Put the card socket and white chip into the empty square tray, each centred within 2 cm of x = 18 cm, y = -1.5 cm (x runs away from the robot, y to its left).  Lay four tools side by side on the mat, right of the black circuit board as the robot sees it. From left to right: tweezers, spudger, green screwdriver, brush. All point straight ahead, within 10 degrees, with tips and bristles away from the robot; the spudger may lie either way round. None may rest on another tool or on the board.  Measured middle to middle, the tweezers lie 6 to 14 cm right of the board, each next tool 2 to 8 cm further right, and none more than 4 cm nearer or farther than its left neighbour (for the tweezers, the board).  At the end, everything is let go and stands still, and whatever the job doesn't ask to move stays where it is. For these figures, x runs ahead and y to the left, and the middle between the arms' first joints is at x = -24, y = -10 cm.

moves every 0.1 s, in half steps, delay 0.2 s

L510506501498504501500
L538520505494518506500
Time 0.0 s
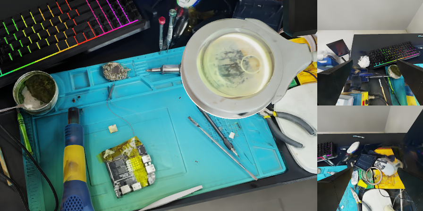C563 R563636367487567573598499518087 L409629334487561578598497519086

L578538509489536513500
L612554508485554521500
L638566497483566526500
L654572480485574530500
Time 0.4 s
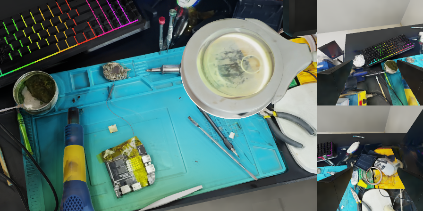C563 R563636367487567573598499518086 L422635335500566575600505496086

L654578461486578532500
L646574448488578531500
L631568438491574528500
L608558435494566525500
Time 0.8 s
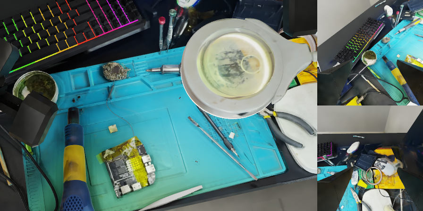C563 R563636367487567573598499518086 L452650329523576561580521444086

L578546447495550519500
L545528466498530513500
L518510487500512504500
hold
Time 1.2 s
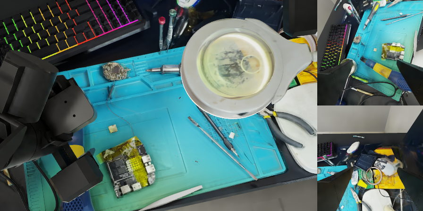C563 R563636367487567573598499518086 L469659319532582548551528418086

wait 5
L504500502
L510504508501498497500
L520506518504498495500
L533510527505496492500
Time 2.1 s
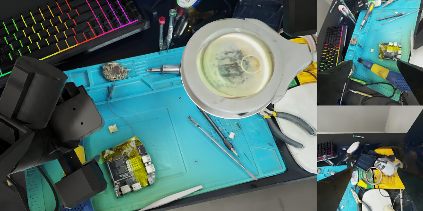C563 R563636367487567573598499518086 L470660319533581548550528418086

L541514534507494489500
L551518539508492486500
L561522540507490484500
L567526542508490481500
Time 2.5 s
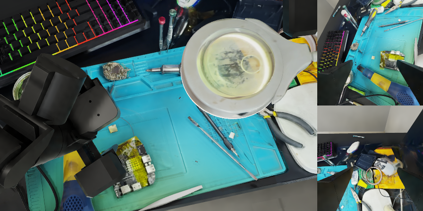C563 R563637367487567573598499518086 L478663326537576553556528422086

L573528540508490479500
L575528536509490476500
L579532530508490474500
L580534524507490473500
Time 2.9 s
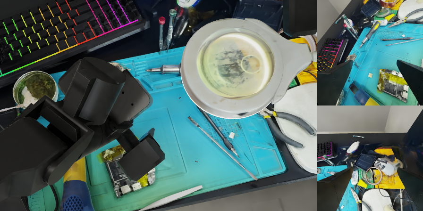C563 R563637367487567573598499518086 L492669333542568560565524428086

L579534518506492471500
L576536510505492469500
L572536504503492470500
L566536498501494471500
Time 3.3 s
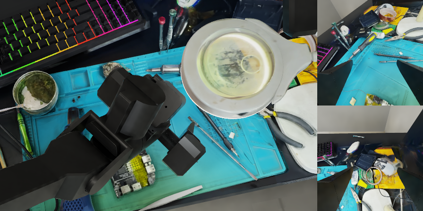C563 R563637367487567573598499518086 L507676337551555566573514433086

L560532492501494471500
L554532489501496471500
L546530487501496474500
L539526484500498477500
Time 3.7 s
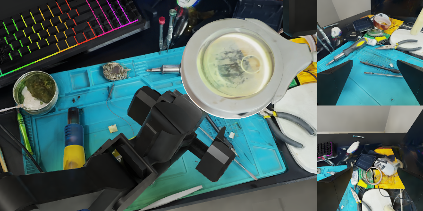C563 R563637367487567573598499518086 L520684336557544570578499437086

L530522484499496479500
L522518487500498484500
L517514490498498489500
L510508494499500494500
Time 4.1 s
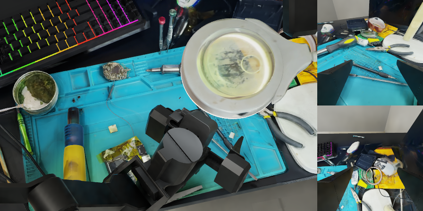C563 R563637367487567573598499518086 L526688333561536571578489438086

L503502498
hold
hold
hold
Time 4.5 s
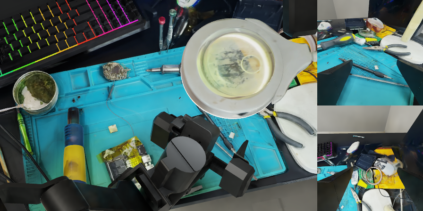C563 R563636367487567573598499518086 L528689332562534571578486439086

hold
L507506503498500504483
L510510506495500508483
L511512507492500510478
L511512507492500510491
L510510508492500510475
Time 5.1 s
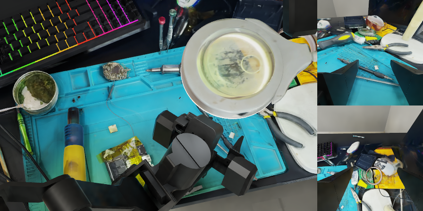C563 R563636367487567573598499518086 L529691333561538570578487439062

L510508506492500507492
L511508503492500507475
L509508504493500509492
L510512506488502514491
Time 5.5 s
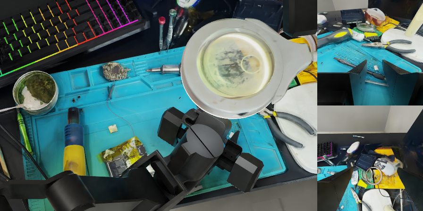C563 R563636367487567573598499518086 L531693334558546567579488440030

L514516508482502520508
L513514506479500524500
L507512503478498525500
L502508499476500526500
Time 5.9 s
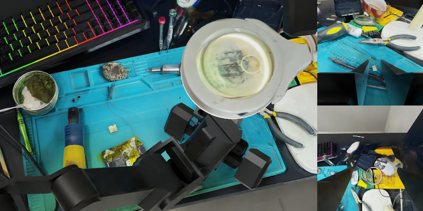C563 R563636367487567573598499518086 L533695335552560561580492440022

L500506496476500526500
L494504494479500527500
L493506492478498525500
L492510498487498517500
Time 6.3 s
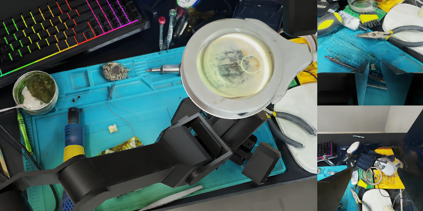C563 R563636367487567573598499518086 L533696334540577550581497441022

L499508503492500507500
L502508503497500502484
L501502502500500500484
hold
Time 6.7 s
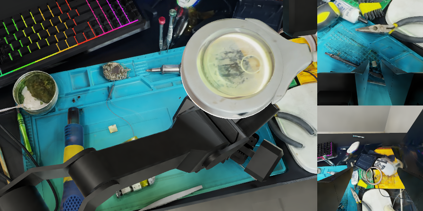C563 R563636367487567573598499518086 L533697333533583545581498442016

hold
hold
hold
L501492502498498492507
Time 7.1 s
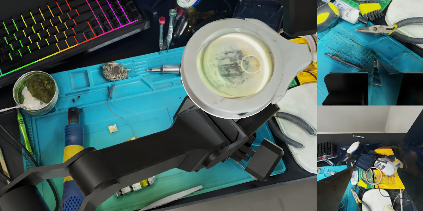C563 R563636367487567573598499518086 L533697334534583545581498442006

L503482505495496484500
L503484505495494480500
L506486506494494478500
L503492505494494478500
L505490504496496477500
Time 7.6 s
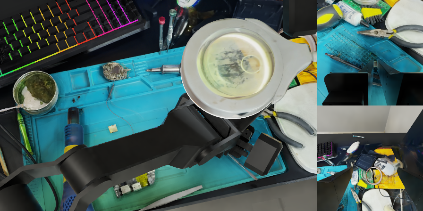C563 R563636367487567573598499518086 L533695335541580544583487445006

L502494503494496478500
L504492502494496478500
L501490502494496478500
L500488500496498477500
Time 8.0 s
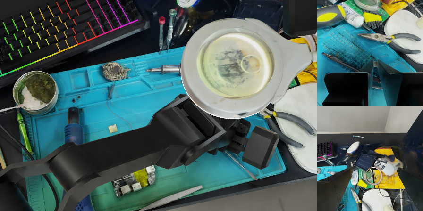C563 R563636367487567573598499518086 L534694335551575542582473449006

L498486501495498475500
L497486499492498472500
L497490499496498481500
L500494500499498491500
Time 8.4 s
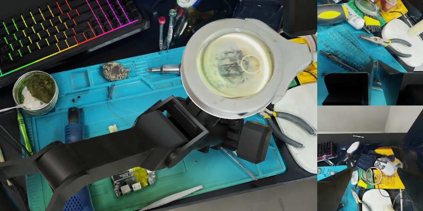C563 R563636367487567573598499518086 L533692335562567540577457453006

hold
hold
hold
hold
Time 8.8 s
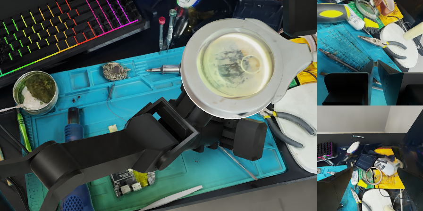C563 R563636367487567573598499518086 L533692335564565540576454454006

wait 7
L472500524500492504500
L397498578499466514500
L300492629498438524500
L224488642498418532500
L198486611494416534500
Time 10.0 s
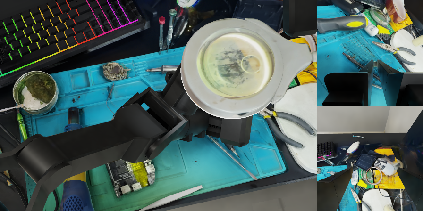C563 R563636367487567573598499518086 L515691348549570552587461471006

L231484565494428529500
L323490524495454519500
L427494506498480508500
L488498500
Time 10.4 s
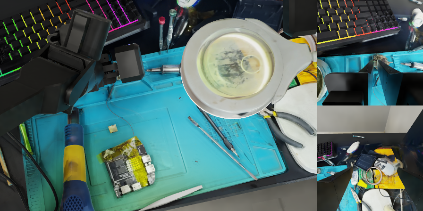C563 R563636367487567573598499518086 L463687364504577564596480518006

hold
hold
hold
hold
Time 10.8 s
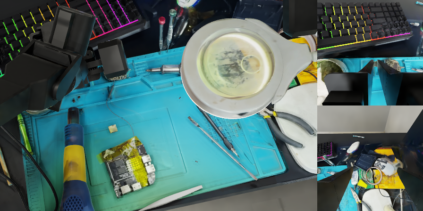C563 R563636367487567573598499518086 L462687363503577563596481519006

L499510503489500504500
L500516507480498510500
L499522505475498513500
L498524504475498513500
L497524499477500512500
L496524498480500510500
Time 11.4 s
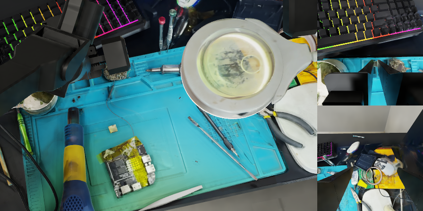C563 R563636367487567573598499518086 L462691365496586551597491522006

L497514499487500505500
L499512498493500504500
L498516497493500504500
L499512498
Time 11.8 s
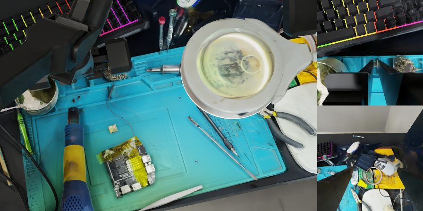C563 R563636367487567573598499518086 L461694364492590542597498523006

L500508500
L500510500
L502506499
L499504498
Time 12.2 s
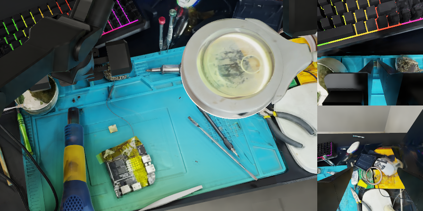C563 R563636367487567573598499518086 L461696364491591540597499524006

L502500499498500501514
L501500497498500501509
hold
hold
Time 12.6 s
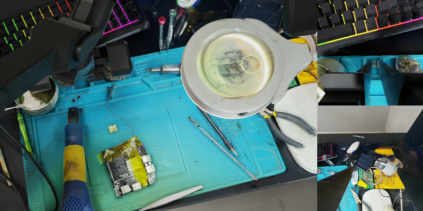C563 R563636367487567573598499518086 L461696364490591539597501524019

L502492496
L499486494
L502480492503500498500
L502480492510500497500
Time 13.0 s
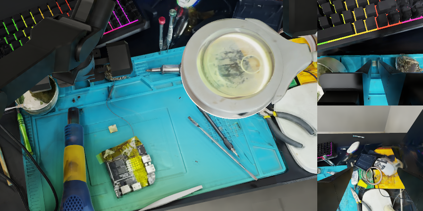C563 R563636367487567573598499518086 L461695364491591540597500523013

L502482492518498494500
L502480492523500491500
L499490494513500495500
L499496498
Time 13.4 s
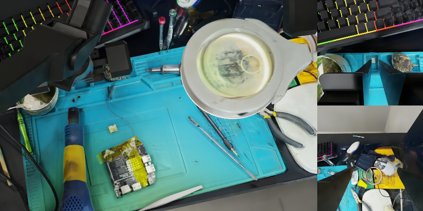C563 R563636367487567573598499518086 L462691362494587549597493523013

hold
hold
hold
hold
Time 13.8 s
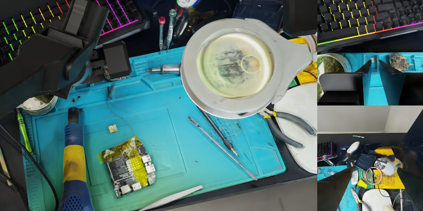C563 R563636367487567573598499518086 L462690362495586551597492523013

L513500483
L544502441498500497500
L575500392497500495500
L580500366497500495500
L566502372
L535504411499500498500
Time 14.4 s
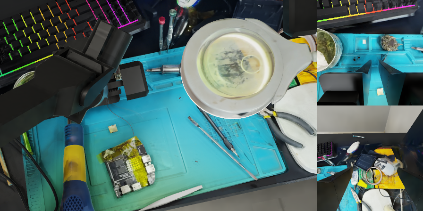C563 R563636367487567573598499518086 L474690344497587550597490523013

L514500461
L500500493
hold
hold
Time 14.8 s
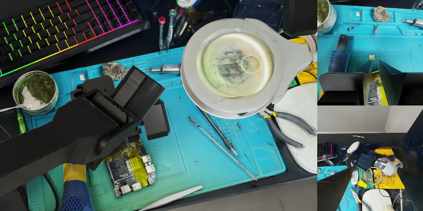C563 R563636367487567573598499518086 L479690333498587549597490523013

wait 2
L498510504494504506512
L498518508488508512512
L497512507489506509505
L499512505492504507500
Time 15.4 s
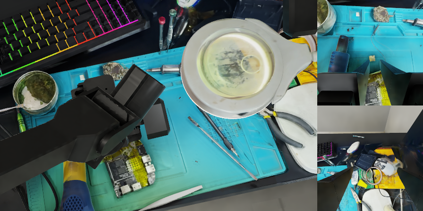C563 R563636367487567573598499518086 L478691334496588547598494521027

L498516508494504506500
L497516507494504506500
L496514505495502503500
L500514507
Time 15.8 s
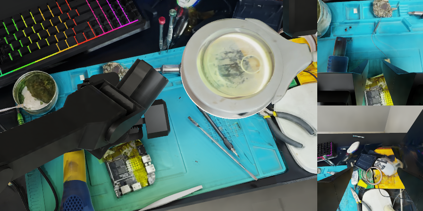C563 R563636367487567573598499518086 L478694335493590542598499518025

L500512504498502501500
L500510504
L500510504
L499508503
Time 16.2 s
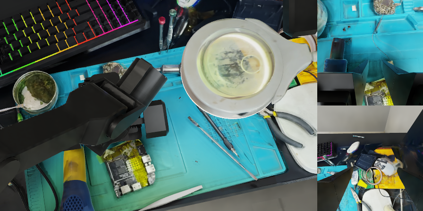C563 R563636367487567573598499518086 L477696336493591541598500517025

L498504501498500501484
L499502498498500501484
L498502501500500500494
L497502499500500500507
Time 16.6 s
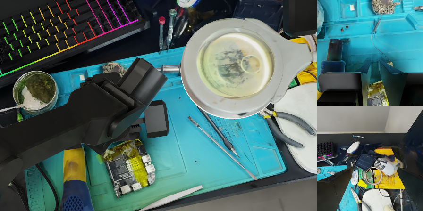C563 R563636367487567573598499518086 L478697336493591541599500517001

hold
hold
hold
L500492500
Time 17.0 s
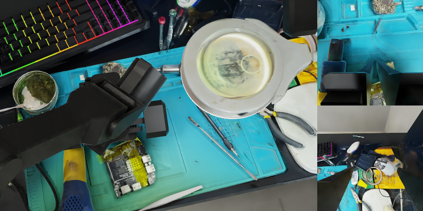C563 R563636367487567573598499518086 L477697336493591541599500517008

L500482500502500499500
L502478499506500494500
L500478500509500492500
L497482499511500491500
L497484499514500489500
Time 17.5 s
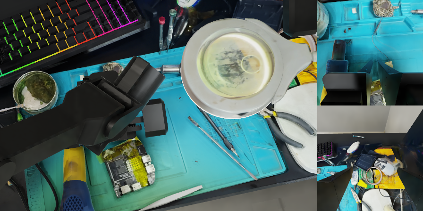C563 R563636367487567573598499518086 L477694336495590543599497517008

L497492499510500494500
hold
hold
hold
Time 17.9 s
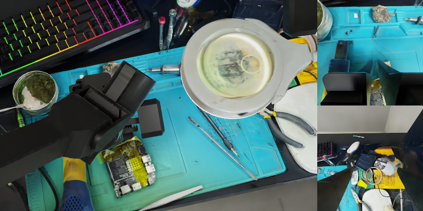C563 R563636367487567573598499518086 L477693336499587549598492517008

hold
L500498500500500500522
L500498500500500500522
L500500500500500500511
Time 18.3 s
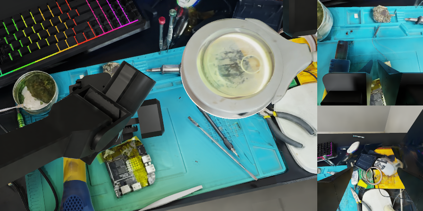C563 R563636367487567573598499518086 L477693335499587549598492517018

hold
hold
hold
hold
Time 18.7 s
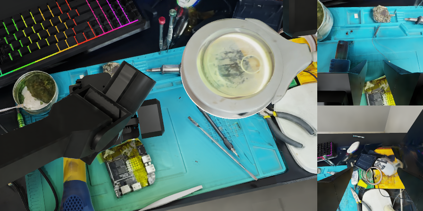C563 R563636367487567573598499518086 L477693335499587549598492517030

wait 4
L510500501494496501494
L522502501488490500494
L529502501485488502500
L525506499485488502500
L523508500486488504500
L520512498486488504500
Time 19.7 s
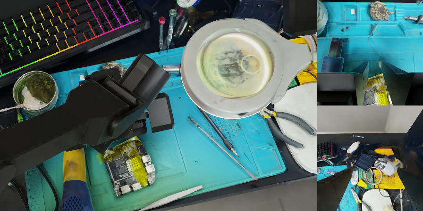C563 R563636367487567573598499518086 L482693336494591541597495524023

L513508499490492503500
L509510499495494503500
L507516500495494503500
L505514501495496503500
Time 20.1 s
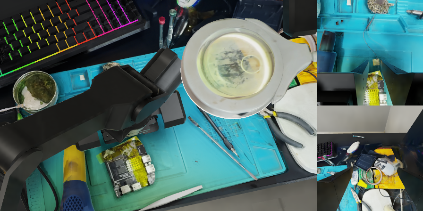C563 R563636367487567573598499518086 L485694336490594534595499530023

L504510502
L501510502
L500508500500498500485
L500504500500498500485
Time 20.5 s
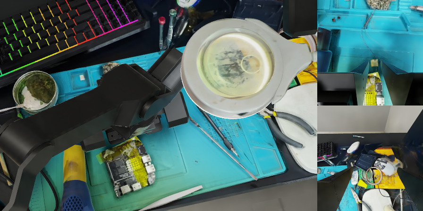C563 R563636367487567573598499518086 L486697336488594532595501532023

L500502500500500500495
hold
hold
hold
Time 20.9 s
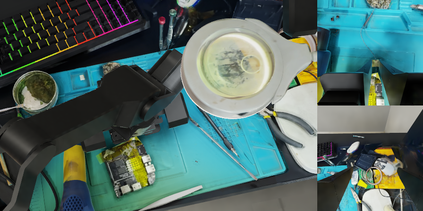C563 R563636367487567573598499518086 L486697336488594532595501532011

L500492500
L500484500
L501478502504500495500
L501478502508500493500
L497480499512500488500
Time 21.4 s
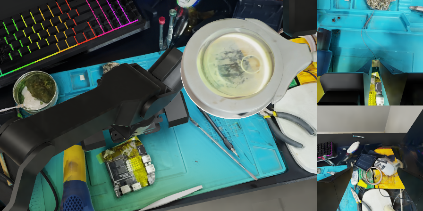C563 R563636367487567573598499518086 L486696336488594532595501532012

L499480498515500486500
L499488498511500491500
hold
hold
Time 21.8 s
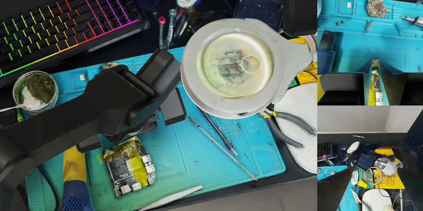C563 R563636367487567573598499518086 L486692336496591540594490532012

hold
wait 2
L490500511
L468498540498504501500
L437498575498508504500
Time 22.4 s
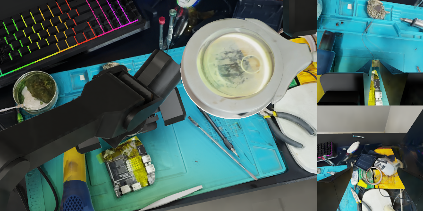C563 R563636367487567573598499518086 L485692336496591540594490532012

L413496596498510504500
L401496596500510504500
L408498580502508503500
L436498550501506502500
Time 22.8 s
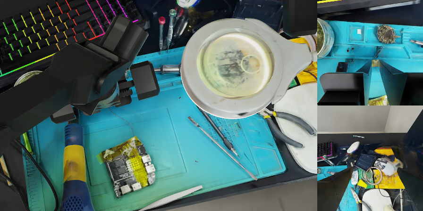C563 R563636367487567573598499518086 L472691351496592539596492528012

L476498519
L499500505
hold
hold
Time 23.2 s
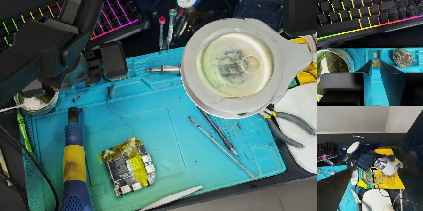C563 R563636367487567573598499518086 L461691359497592540597493524012

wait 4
L503508501489500504500
L501516502479500508500
L501512502485502506500
L500514500490500503500
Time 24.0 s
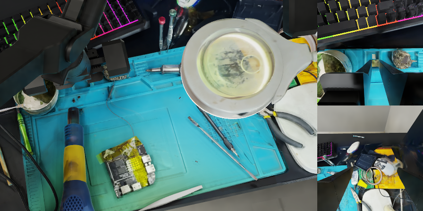C563 R563636367487567573598499518086 L462692360496593536597495524012

L500514500
L500512500497500502500
L499510498
L500508500
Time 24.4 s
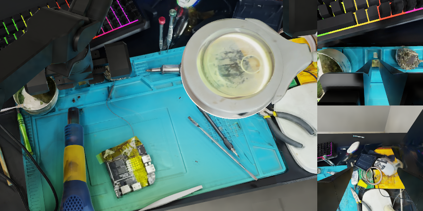C563 R563636367487567573598499518086 L462695360493595529597499524012

L499506498
hold
L500500500500500500509
L500498500500500500509
